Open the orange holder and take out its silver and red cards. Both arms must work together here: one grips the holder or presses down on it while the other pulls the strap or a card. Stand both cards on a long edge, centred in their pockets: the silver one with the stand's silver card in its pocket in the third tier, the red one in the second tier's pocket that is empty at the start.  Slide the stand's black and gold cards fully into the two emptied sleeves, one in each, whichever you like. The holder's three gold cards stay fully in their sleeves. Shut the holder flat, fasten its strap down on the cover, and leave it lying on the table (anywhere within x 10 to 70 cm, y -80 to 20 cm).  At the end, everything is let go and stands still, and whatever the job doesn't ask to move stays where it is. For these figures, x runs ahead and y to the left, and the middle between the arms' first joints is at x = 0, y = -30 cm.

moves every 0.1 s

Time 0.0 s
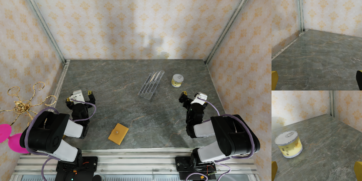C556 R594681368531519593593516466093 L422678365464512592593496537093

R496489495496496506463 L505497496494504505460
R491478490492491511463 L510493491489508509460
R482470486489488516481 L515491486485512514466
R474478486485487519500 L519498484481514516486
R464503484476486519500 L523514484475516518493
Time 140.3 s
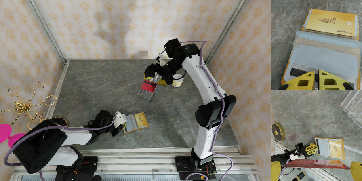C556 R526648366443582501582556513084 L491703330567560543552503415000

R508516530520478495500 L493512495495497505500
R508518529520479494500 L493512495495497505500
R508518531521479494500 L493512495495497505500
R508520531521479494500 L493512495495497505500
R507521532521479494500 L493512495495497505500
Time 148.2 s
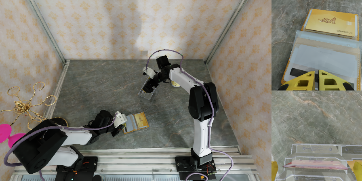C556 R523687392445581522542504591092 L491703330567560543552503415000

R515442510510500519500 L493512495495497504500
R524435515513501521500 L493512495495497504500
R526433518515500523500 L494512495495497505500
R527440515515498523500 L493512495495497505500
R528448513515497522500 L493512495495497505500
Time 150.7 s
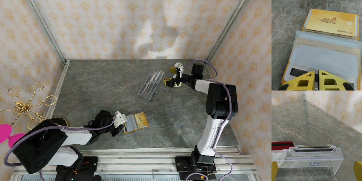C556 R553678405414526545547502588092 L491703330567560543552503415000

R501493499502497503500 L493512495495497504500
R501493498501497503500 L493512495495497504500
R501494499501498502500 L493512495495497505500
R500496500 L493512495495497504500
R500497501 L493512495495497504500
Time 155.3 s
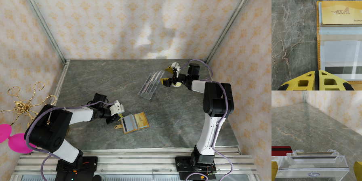C556 R549679407413523543545502589092 L486704341571568519530496405000

R499500499 L498488512504497504500
R498501498 L498489514505497503500
R497501498 L499489516505497502500
R497501498 L500488516506498502500
R498502498 L501488515506498502500
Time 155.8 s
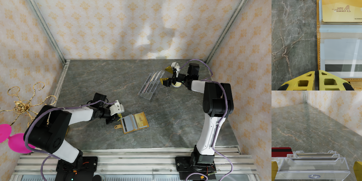C556 R548679407413523543545502589092 L485704340569570518531495405000

R499502498 L501491515506498502500
R500502498 L501494515506498501500
R500502498 L501497516506498501500
R500502498 L501498515506498501500
R500502498 L501498515506498501500
R500502498 L501498515506498502500
R500502498 L501498514506498502500
L501498514506498501500
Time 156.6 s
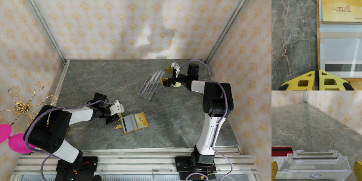C556 R548679407413523543545502589092 L485704340569570518531495405000

L500498515506498501500
L500498515506498502500
L501498514506498502500
L501498514506498501500
R500499500500500500487 L501493513506498501500
R500499500500500500487 L501488513506498501500
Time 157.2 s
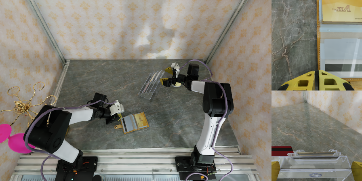C556 R548680407413523543545502589086 L485704340569570518531495405000

R500499500500500500492 L501485512506498502500
R500499500500500500495 L501482512506498501500
R500499500500500500495 L501479512506498501500
R500499500500500500495 L502477513507498500500
R500499500500500500505 L504473514508499499500
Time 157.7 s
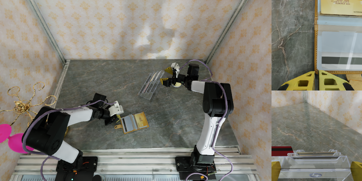C556 R548680407413523543545502589085 L483705338565574517532492406000

L507469518510499497500
L509468521511500496500
L510469523512500496500
L511470524512500495500
L512469526513500495500
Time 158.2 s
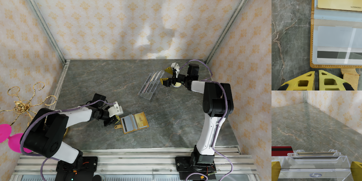C556 R548680407413523543545502589085 L482705336564576515533491406000

L512468526513500494500
L512468526514500494500
L511471523512500495500
L509481516509500496500
L506491510505500498500
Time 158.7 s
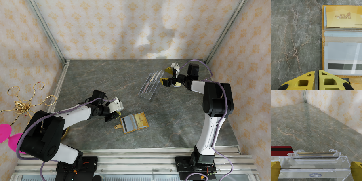C556 R548680407413523543545502589085 L484698342566571523533499406000

L504497504
L502499502
L501499501
hold
hold
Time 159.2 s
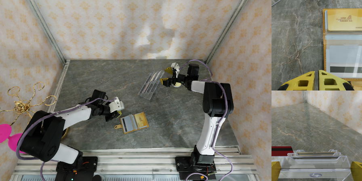C556 R548680407413523543545502589085 L484697343567571523533501405000

hold
R502492499 L500507501
R504485498 L500513502
R507475496 L499519502
R509468496 L498525500
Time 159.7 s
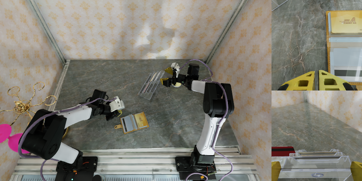C556 R548679406413525542545505589085 L485698345567569525533503406000

R508464496 L496525497497500501500
R509464498504499500500 L496522494497500501500
R510466500505499500500 L495519492497500501500
R509470499505499500500 L494518491496500501500
R508472499505499500500 L494518490495500501500
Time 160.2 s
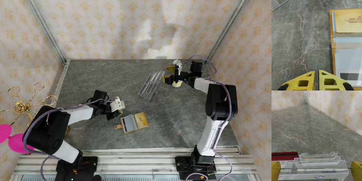C556 R550673405413526543546507589085 L486700347568568527533504406000

R507472498505498500500 L494519489495500502500
R507471499506498500500 L494519488495500502500
R507472499507498500500 L494518488495500502500
R506474499507498500500 L494520488495500502500
R504477499507498500500 L494522488495500502500
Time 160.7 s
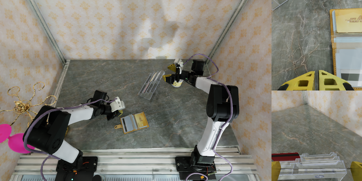C556 R551670405414526543546507588085 L486700347568568527533505406000

R504478499506498501500 L494522488494500502500
R504478500507498501500 L494520488494500502500
R504478500507498501500 L494517489495500502500
R503480500506498501500 L494516489495500502500
R501485500505498500500 L494516489495500502500
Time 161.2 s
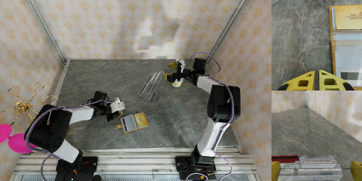C556 R552665405413524544546504589084 L485703346568569526533503406000

R500493499503498500500 L495514490495500501500
L496509494497500501500
R500504499 L498503497
R500504500
R500504500
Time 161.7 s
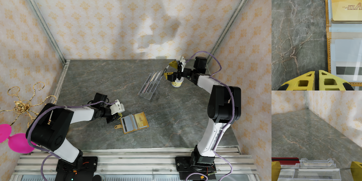C556 R551664405412523543544501590084 L485706344567571524533500406000

R500504500
R501503500
R501504500
R500503500
R500503500
R500503500
R500503500
R500503500
R500503500
R500503500
R500503500
R500503500
R500503500
R500503500
R500502500
R501495498491502502500 L501500495
R503489496483503504500 L503499491
R503483493476504505500 L503499489
R503475492473505506500 L503499491
